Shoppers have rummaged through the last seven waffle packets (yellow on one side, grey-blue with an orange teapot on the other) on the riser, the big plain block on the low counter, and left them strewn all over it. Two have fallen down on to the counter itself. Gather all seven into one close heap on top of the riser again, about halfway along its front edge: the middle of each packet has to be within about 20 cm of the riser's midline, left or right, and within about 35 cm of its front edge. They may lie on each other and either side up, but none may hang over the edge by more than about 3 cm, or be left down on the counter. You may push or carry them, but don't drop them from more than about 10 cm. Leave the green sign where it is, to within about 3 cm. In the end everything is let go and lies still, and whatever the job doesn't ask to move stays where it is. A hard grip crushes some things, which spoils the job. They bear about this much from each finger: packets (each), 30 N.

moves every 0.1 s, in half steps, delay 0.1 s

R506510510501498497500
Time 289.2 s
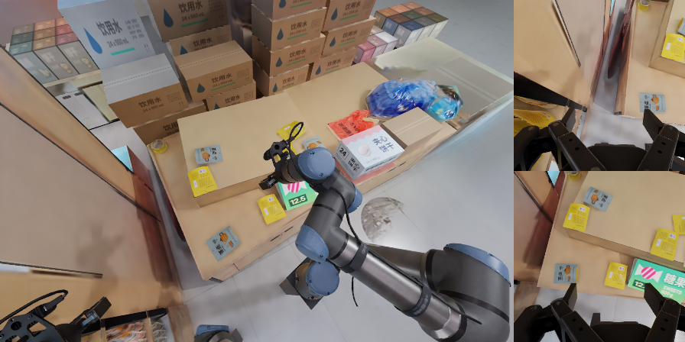C558 R504667348471588538578499562088 L377665242470587538578500563088

R512518521501494497500
R525544550501488493500
R534560570500482488500
R548584595502476483500
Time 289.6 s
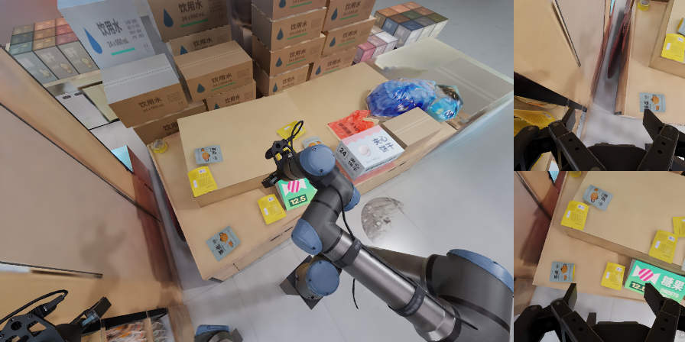C558 R507672353472589537575496566088 L377665242470587538578500563088

R553592603502472483500
R559600611502470483494
R558600612502470483494
R558600612502470483492
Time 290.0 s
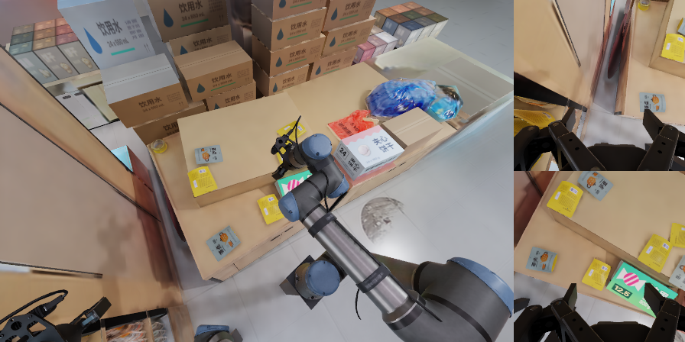C558 R517688372475591533561488578085 L377665242470587538578500563088

R557602610500470484500
R557602610500470484500
R558600612500470484500
R558600612500470484500
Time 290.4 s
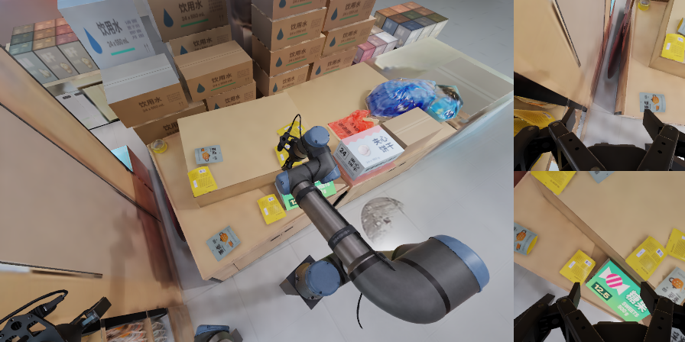C558 R527707392479593529543482588080 L377665242470587538578500563088

R558600612500470484500
R556604613500468484494
R556604613499468487494
R559604614499468487492
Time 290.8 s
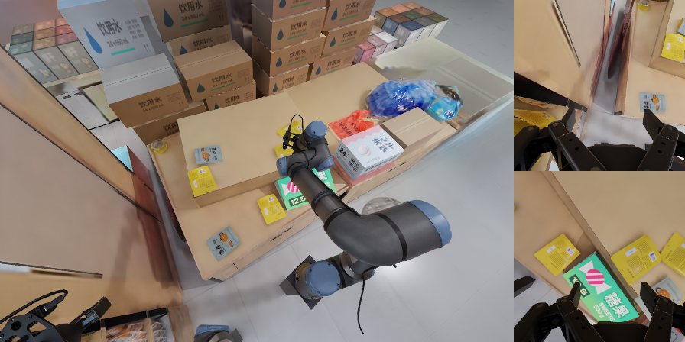C558 R538726413484595525523479595077 L377665242470587538578500563088

R558604612499470487500
R559604614498468485500
R558606612497468486500
R559606614497468486500
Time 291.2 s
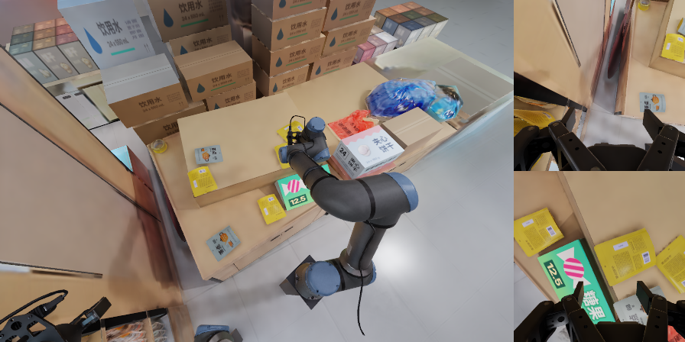C558 R548745433487597521502479598071 L377665242470587538578500563088

R559608611498468488500
R560608613498468488494
R559608611496468489494
R551598600496472489493
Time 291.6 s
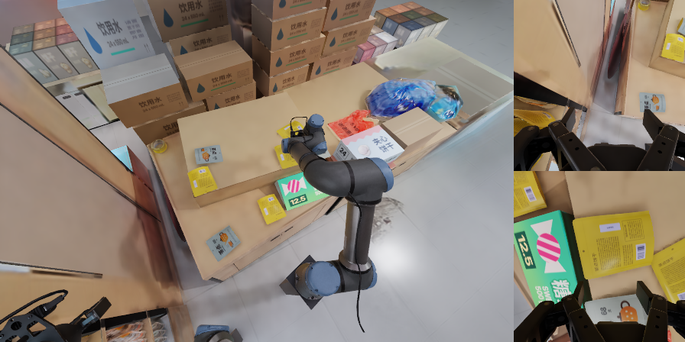C558 R559765454491598517480481596068 L377665242470587538578500563088

R547590588495474491500
R534564561496482493500
R526544543497488495500
R511518517
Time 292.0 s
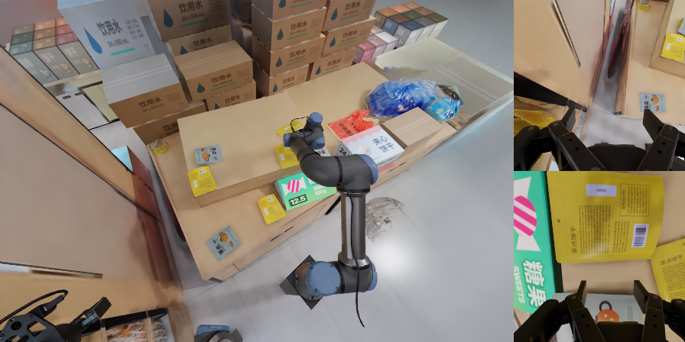C558 R566779469494599514465485592064 L377665242470587538578500563088

R507508508
hold
hold
R501512502
R500522504
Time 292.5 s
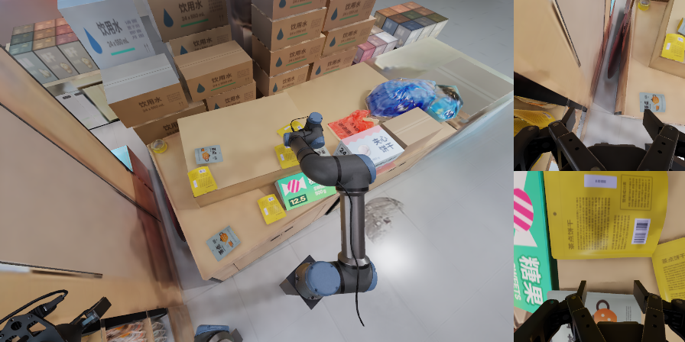C558 R567781470495599513464486592064 L377665242470587538578500563088

R499544507
R499558510
R488562507
R478554505
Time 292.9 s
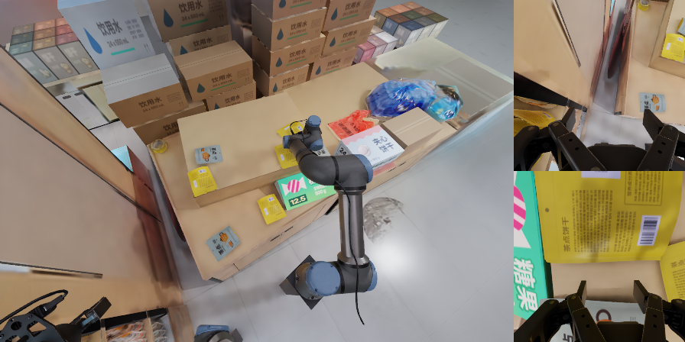C558 R567789471495599513464486592064 L377665242470587538578500563088

R455532493500508500500
R440520483500516500500
R420504471500532500500
R413496471503540501500
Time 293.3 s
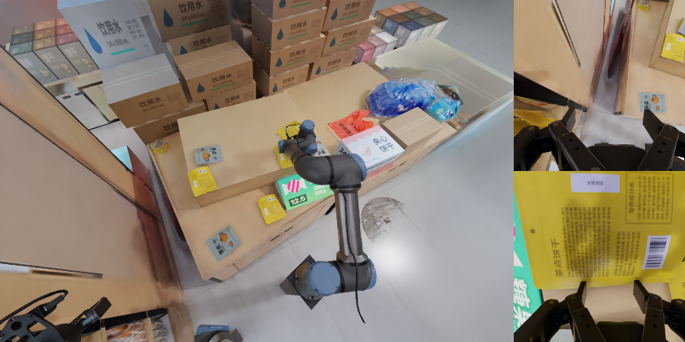C558 R559795469496599513470486594064 L377665242470587538578500563088

R408494471503548501500
R408496474500550500500
R405496482500552500500
R402496488500552500500
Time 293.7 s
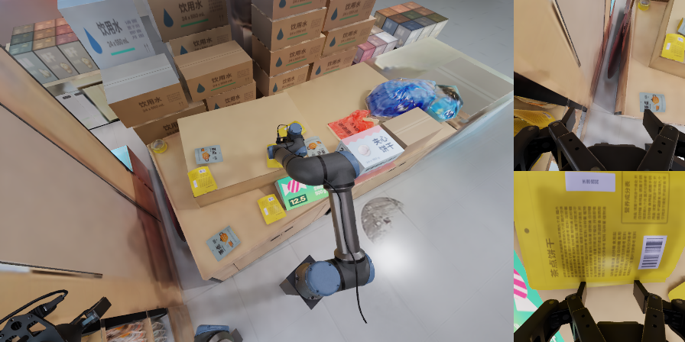C558 R542795464500599514499486599064 L377665242470587538578500563088

R402496497500552500500
R402494504500552500500
R407498518500546500500
R409500525500540500500
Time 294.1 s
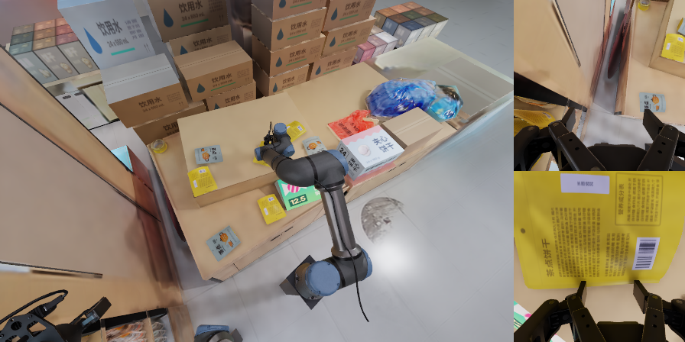C558 R525794464505599514531486594064 L377665242470587538578500563088

R415502540500526500500
R419502547500518500500
R424502556500508500500
R424502561
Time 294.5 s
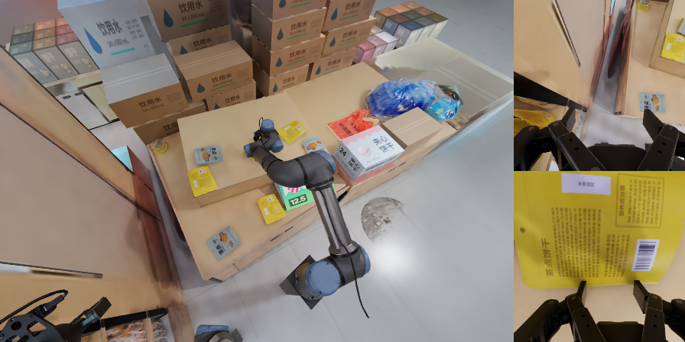C558 R510794471507599513546486588064 L377665242470587538578500563088

R431502557
R439502550
R458502532
R471502523
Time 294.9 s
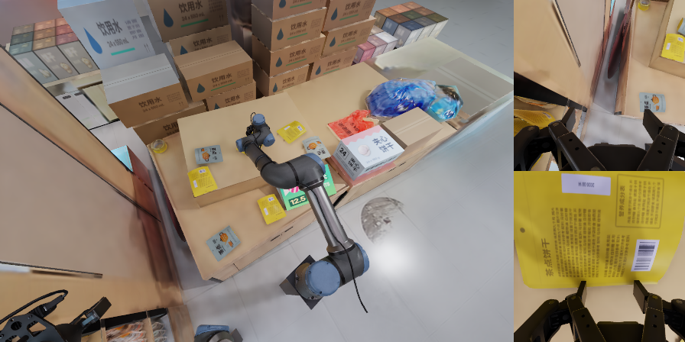C558 R498794481507599513547486587064 L377665242470587538578500563088

R487502510
R493502504
hold
hold
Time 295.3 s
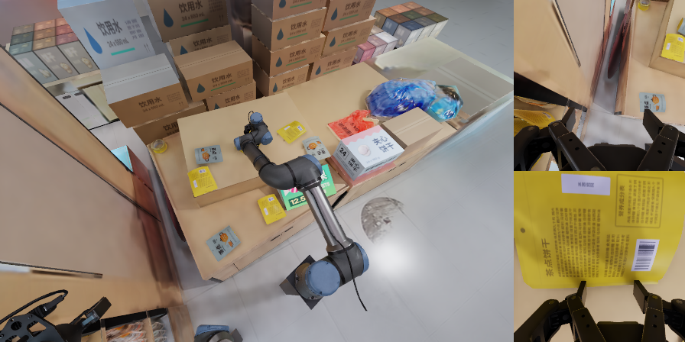C558 R495794484507599512547486587064 L377665242470587538578500563088

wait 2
R501490497 L500508512500504500500
R503480496 L500518525499506498500
R508454493 L500540557498514497500
R512432493 L501556580495520496500
R533424493500496500500 L500576607494528494495
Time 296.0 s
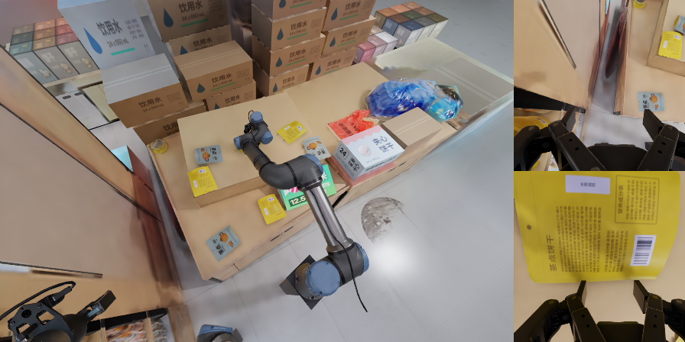C558 R496790482507599512547486587064 L377669248473588539581499558088

R547428494500492500500 L501584621494532494495
R571452497499486498500 L501590630496534493493
R584470499497484499500 L503590629499534494500
R600490504497480499500 L501590630499534494500
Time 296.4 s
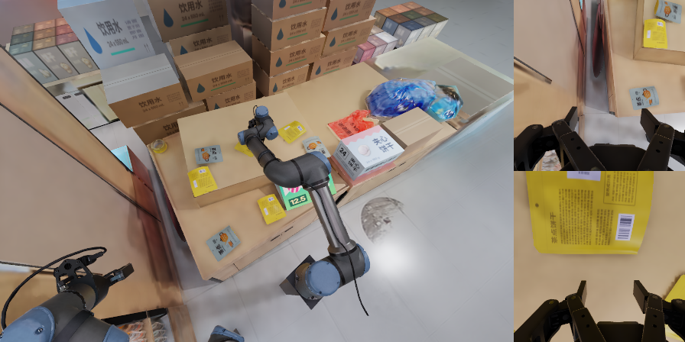C558 R505780481507599512542486590064 L377684270484590541591498541082

R605494503496478500500 L501590630499534494500
R608498504497478499500 L501588630500534496495
R606496505496478500500 L500588628502534495495
R606498505497478499500 L501588630504534495493
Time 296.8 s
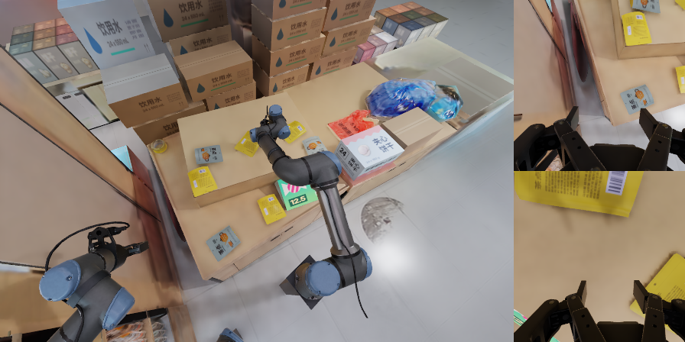C558 R524780482506599510529488595064 L377700294496590543598494521078

R606496505496478500500 L501586630504534495500
R608498504497478499500 L501588630506534494495
R609498506497478499500 L501588630506534494500
R608500504497478499500 L500588628507534496495
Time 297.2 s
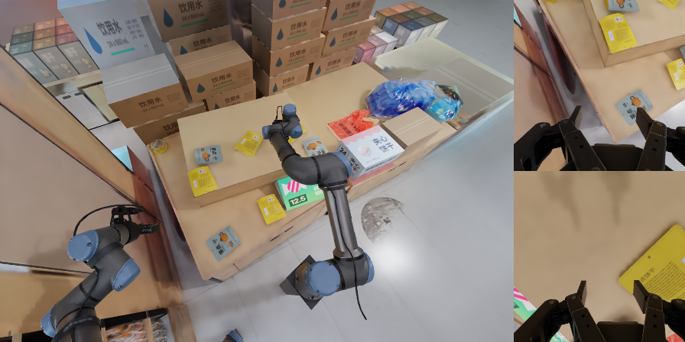C558 R544780483505599509516491598064 L377716318509589545600491499072

R609500506496478500500 L501588630507534496500
R608504504495478498500 L501590630509534495495
R608504504495478498500 L501592630510534494500
R607504502497478499500 L503590629511532496495
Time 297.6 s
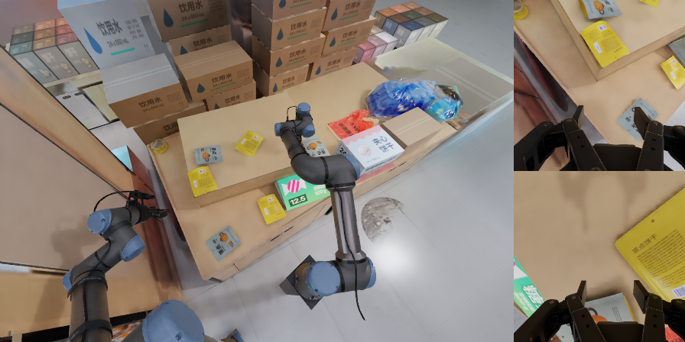C558 R563780483505600507502493600064 L377732341521586546597489477067

R608504504496478500500 L500590628512532498500
R608506504496478500500 L503592629514532497500
R608504504496478500500 L501594630514532497500
R607504502497478502500 L503594629514530497495
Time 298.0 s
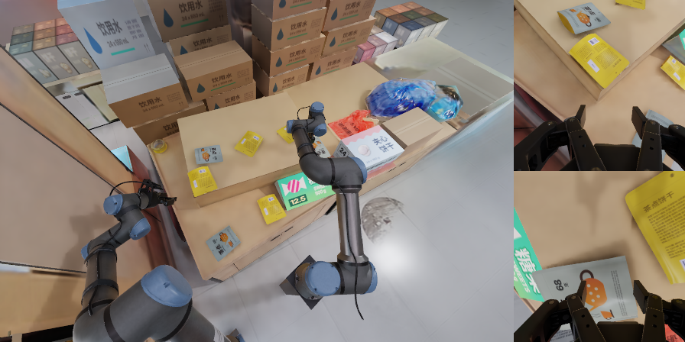C558 R583781484504600505488496599064 L377748365532582548590490457063

R607504502497476502500 L503594629514530497495
R608504504496476500505 L502594627516530496493
R609506503497478499505 L502596627519530496500
R598504503497480499505 L501588614517526497500
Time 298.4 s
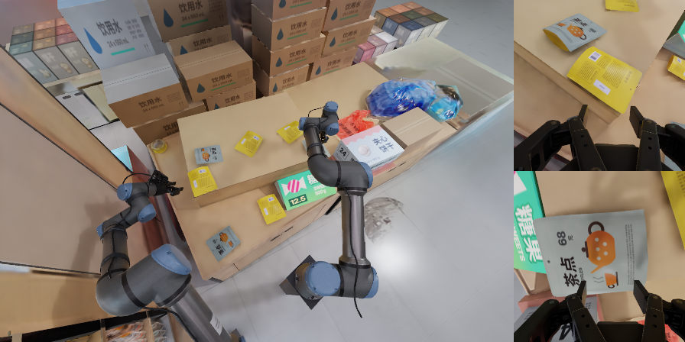C558 R602782485503600503473498596067 L377765389543576549580493440057

R588504502498482501500 L503580604517524497500
R561502503498488501500 L503556571510516497500
R542504502498492501500 L502540549508512498500
R518502499 L504518519
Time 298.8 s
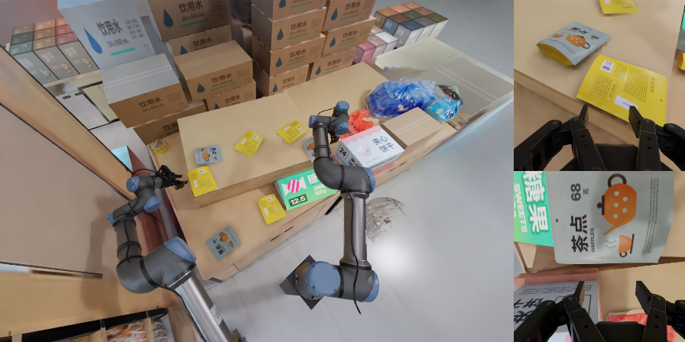C558 R617782485503600502464499593069 L377777406551571549571498429056

R509500500 L502510508
L502504499
R501496502
hold
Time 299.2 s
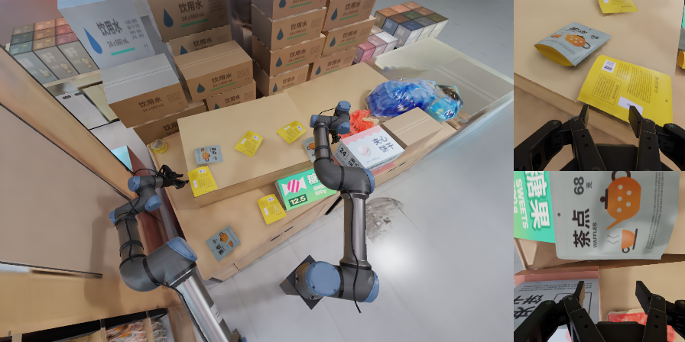C558 R618782485503600502462500593069 L378779407552570549569499428056

hold
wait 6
R501510502 L502510499
R500522504502500499500 L502520499
R500544512504500500500 L503544501
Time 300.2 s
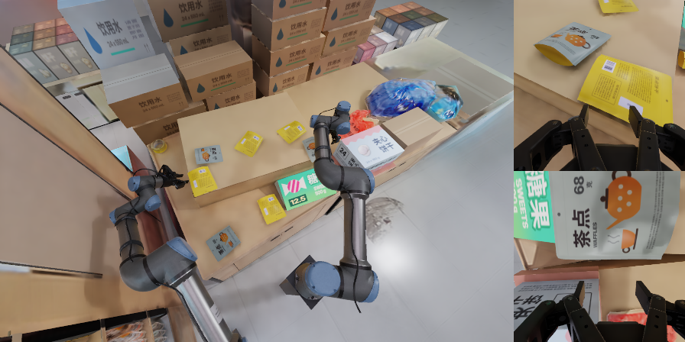C558 R618783485503600502462499593069 L378780407552570549569499428056

R497558515506498499500 L504558500
R483558514506498499500 L514562504
R470552508505498497500 L524552507
R442532494 L549534518
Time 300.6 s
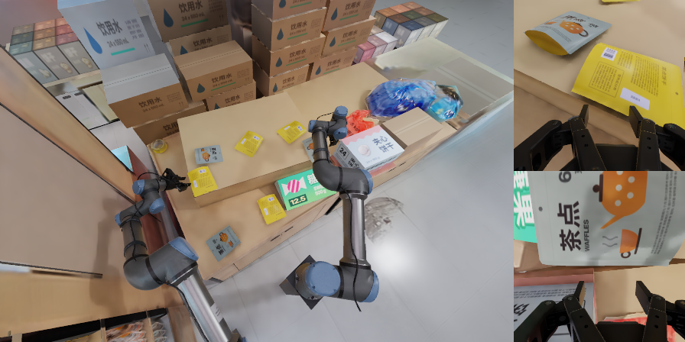C558 R617793488503600505462497592069 L379790408552570549569499428056

R424506487 L566516528
R402492477 L586504535
R396494473 L594502537
R390494472 L601502538
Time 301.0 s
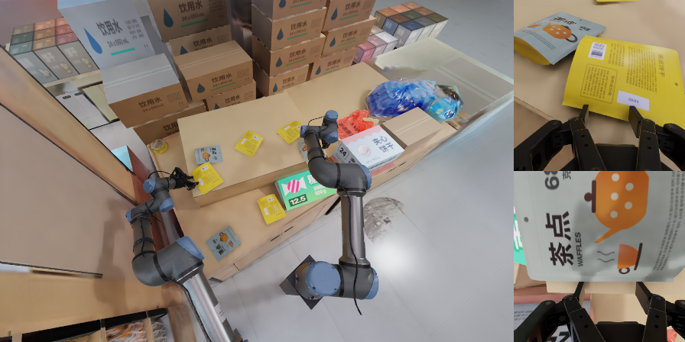C558 R603797484504600506461496592069 L392793413552570549569499428056

R390492474 L602502539
R391492473 L600502540
R390492472 L599500541
R391492473 L599500541
